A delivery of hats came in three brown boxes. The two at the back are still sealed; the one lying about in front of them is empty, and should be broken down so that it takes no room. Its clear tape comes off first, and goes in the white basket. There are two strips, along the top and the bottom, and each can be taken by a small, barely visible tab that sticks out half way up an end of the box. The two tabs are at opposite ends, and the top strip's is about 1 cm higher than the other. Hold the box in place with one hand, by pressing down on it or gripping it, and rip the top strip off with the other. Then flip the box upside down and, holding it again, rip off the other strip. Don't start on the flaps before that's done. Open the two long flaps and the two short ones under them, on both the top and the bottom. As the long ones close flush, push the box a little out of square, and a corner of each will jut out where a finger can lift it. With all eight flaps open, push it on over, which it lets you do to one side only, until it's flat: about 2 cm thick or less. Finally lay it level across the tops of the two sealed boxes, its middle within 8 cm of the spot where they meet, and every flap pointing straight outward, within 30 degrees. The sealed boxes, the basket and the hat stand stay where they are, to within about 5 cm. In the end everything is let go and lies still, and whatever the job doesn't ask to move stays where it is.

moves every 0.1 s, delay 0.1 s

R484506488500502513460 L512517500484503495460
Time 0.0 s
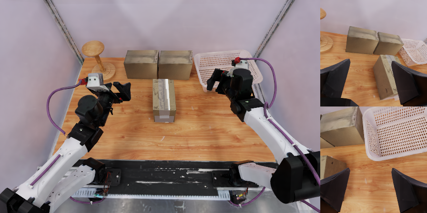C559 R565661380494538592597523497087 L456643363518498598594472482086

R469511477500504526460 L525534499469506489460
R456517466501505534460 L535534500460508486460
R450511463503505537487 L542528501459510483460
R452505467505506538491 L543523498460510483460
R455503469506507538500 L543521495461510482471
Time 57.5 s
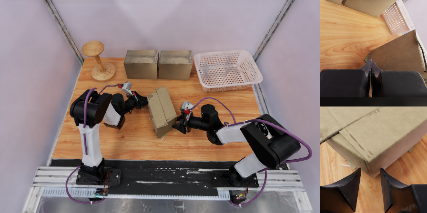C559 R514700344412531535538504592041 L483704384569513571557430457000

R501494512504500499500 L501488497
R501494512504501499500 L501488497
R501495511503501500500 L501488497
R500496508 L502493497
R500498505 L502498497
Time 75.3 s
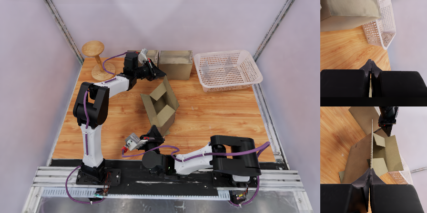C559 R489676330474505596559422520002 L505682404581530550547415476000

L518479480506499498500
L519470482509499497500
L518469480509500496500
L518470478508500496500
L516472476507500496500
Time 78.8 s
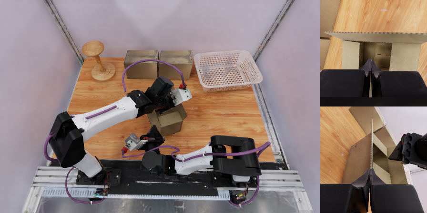C559 R489676329474505596558421520002 L508675357551571548533535413000

L497489500504500499500
L498490499503501499500
L499494499
hold
L501503500
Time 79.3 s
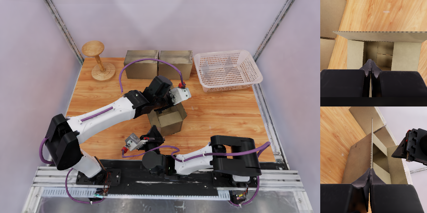C559 R489676329474505596558421520002 L507671357552569551533538414000

L501503500
L500503500
L500503500
L500503500
L501502500
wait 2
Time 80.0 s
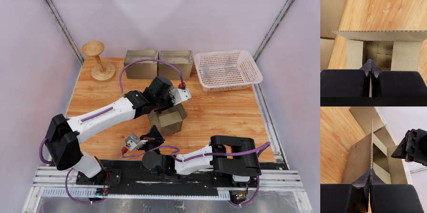C559 R489676329474505596558421520002 L507672357551569550533538414000

L505511508501504498500
L509521515503508497500
L506533520503509497500
L504540522502509498500
L501536521501506498500
L502530518501504497500
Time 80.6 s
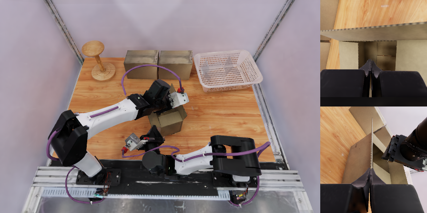C559 R489676329474505596558421520002 L506685361553571547527539412000

L502518516501503497500
L500510515500502498500
L499500516
L498494516
L500486514500502498500
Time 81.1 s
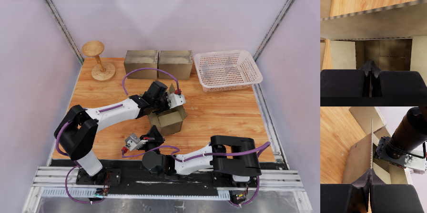C559 R489676329474505596558421520002 L504692365552572546526538411000

L502479512
L502476509498502498500
L500475510
L497474512495501498500
L496473514493501498500
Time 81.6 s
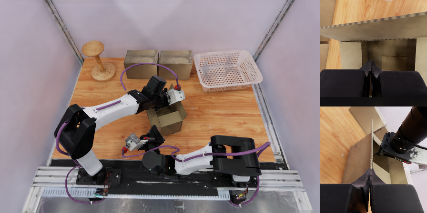C559 R489676329474505596558421520002 L504686367554572543524536410000

L494473519488501496500
L492478521484501495500
L491484524483501495500
L491487523483501496500
L496492513488501496500
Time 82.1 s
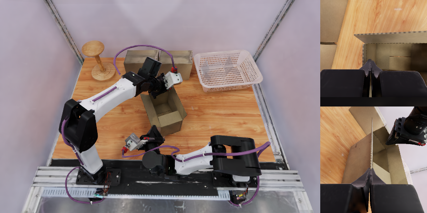C559 R489676329474505596558421520002 L502676378557574537529524407000

L500494505492501496500
L507503484488502495500
L513507472483501492500
L519513460476501490500
L521519452472501489500
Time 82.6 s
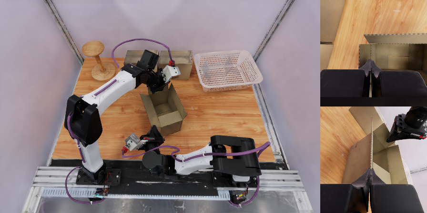C559 R489676329474505596558421520002 L503676377560574529530513406000

L523525446469502489500
L522526445468502489500
L519525452470501490500
L517525459473501490500
L514523467477501491500
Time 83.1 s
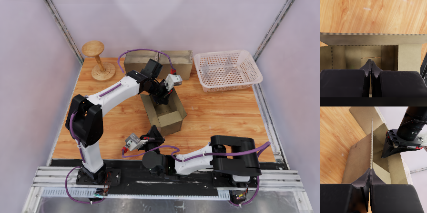C559 R489676329474505596558421520002 L508685361567574506530481406000

L513521471480501492500
L511510475486501494500
L511502477491501496500
L509493479494501497500
L507487481495501497500
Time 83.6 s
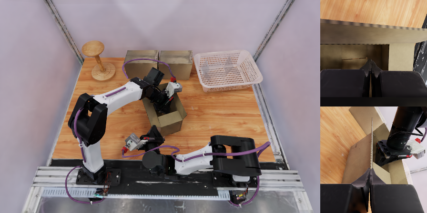C559 R489676329474505596558421520002 L511692353568573495529467410000

L505478485496500497500
L503472487497500497500
L503467487498499497500
L503464485499499498500
L506462481503499500500
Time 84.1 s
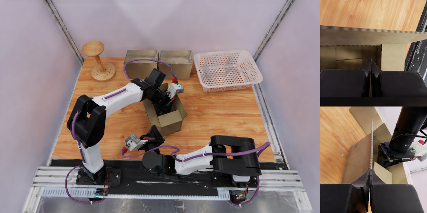C559 R489676329474505596558421520002 L512688351569572496530467410000

L507462478507499501500
L508465473509499502500
L508470469509499503500
L506479466507499503500
L504485466506500503500
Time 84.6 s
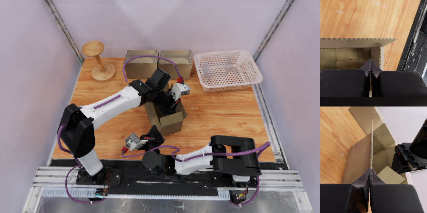C559 R489676329474505596558421520002 L517677342569573505527481406000

L500491477503499502500
L498493488
L496495498
L496496499
L497495499
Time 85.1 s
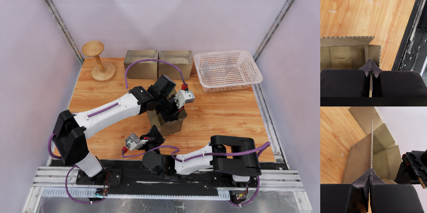C559 R489676329474505596558421520002 L517676337567574507527485405000

L497495499
L497495499
L498496499
L499498499
hold
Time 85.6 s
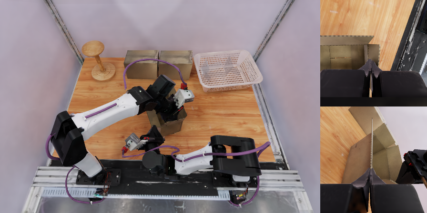C559 R489676329474505596558421520002 L517674336568573508528484405000

L499502499
hold
hold
L494500513502502502500
L489498526503503503500
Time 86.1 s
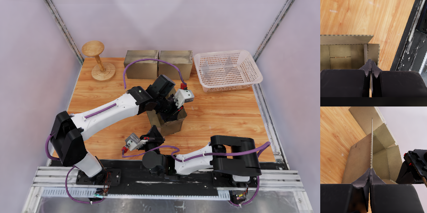C559 R489676329474505596558421520002 L517674336567574508528484406000

L482485536508503502500
L480471541513503499500
L474461534518504495500
L469453528522505493500
L457456521524505490500
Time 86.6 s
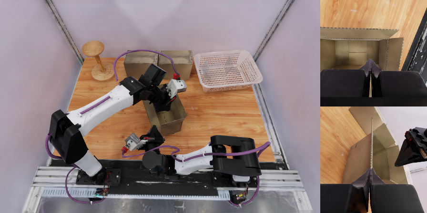C559 R489676329474505596558421520002 L507667350566573519531496405000

L448467516524505489500
R500501500 L442486512522505490500
L442494514522505490500
R499501504498502504498 L448495518525505490500
R498500507497504508499 L453493521529506490500
